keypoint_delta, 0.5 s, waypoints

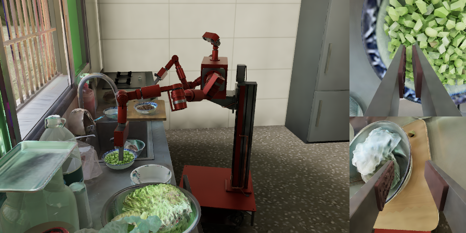R -185 641 2493, -62 73 -28, 4 39 92, 35. L -267 716 1362, -8 100 -5, 1 5 100, 7. Base. Head 31 46. Camera 784, 0 34 94, 100 0 0

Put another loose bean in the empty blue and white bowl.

R500500500500502504500498496 L500465501501501495501501504 B500500500 E500499
